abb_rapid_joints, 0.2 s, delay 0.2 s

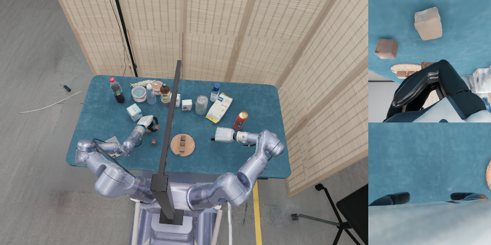R joints 53 -72 -19 -52 -127 78 10, 369 -230 107, 0 0 -100, 5 100 0, 62, tips -13 89 124, -24 140 140, -27 79 87, -39 82 70, -56 79 65. L joints -33 -91 -30 -94 29 44 41, 435 169 66, -1 -68 -74, 100 -1 0, 29, tips 8 97 112, 28 125 138, 30 80 88, 41 82 68, 57 79 64. Camera -170 -46 1295, 47 3 -88, 10 -100 2
T_ROB_R: MoveAbsJ [53.0,-72.1,-18.5,-52.2,-127.4,78.4,10.0], vmax, fine, tool0;
T_ROB_R: g_MoveTo 61.9;
T_ROB_R: Set_thumb [-13.2,88.7,124.0];
T_ROB_R: Set_index [-23.9,139.7,140.2];
T_ROB_R: Set_middle [-26.9,79.0,86.6];
T_ROB_R: Set_ring [-39.2,82.0,70.3];
T_ROB_R: Set_little [-55.9,78.7,64.6];
T_ROB_L: MoveAbsJ [-33.2,-90.9,-30.2,-93.9,29.1,43.5,40.7], vmax, fine, tool0;
T_ROB_L: g_MoveTo 29.5;
T_ROB_L: Set_thumb [8.2,97.0,112.1];
T_ROB_L: Set_index [27.5,125.3,138.3];
T_ROB_L: Set_middle [30.3,79.7,87.8];
T_ROB_L: Set_ring [40.8,82.4,68.3];
T_ROB_L: Set_little [57.4,78.5,64.2];

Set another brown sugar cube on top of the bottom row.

T_ROB_R: g_MoveTo 67.2;
T_ROB_R: Set_thumb [-13.1,89.4,123.2];
T_ROB_R: Set_index [-23.9,139.4,140.2];
T_ROB_R: Set_middle [-26.9,79.0,86.5];
T_ROB_R: Set_ring [-39.2,82.0,70.2];
T_ROB_L: MoveAbsJ [-32.7,-91.7,-29.5,-94.2,32.8,44.5,41.4], vmax, fine, tool0;
T_ROB_L: g_MoveTo 0.0;
